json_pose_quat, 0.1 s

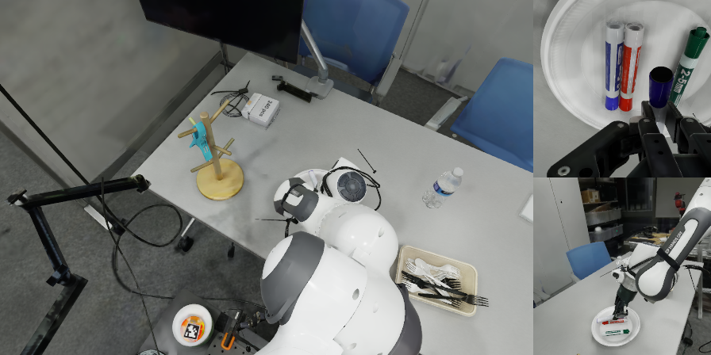R 651 85 75, 33 27 -90, -68 74 -3, 18. Camera 120 -36 1068, 43 26 -87, 51 -86 0
{"arm": {"position": [0.651, 0.085, 0.075], "rotation": [0.210, -0.356, 0.908, 0.068], "gripper": 0.018}}

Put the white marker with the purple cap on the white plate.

{"arm": {"position": [0.644, 0.084, 0.044], "rotation": [0.215, -0.320, 0.919, 0.075], "gripper": 0.000}}
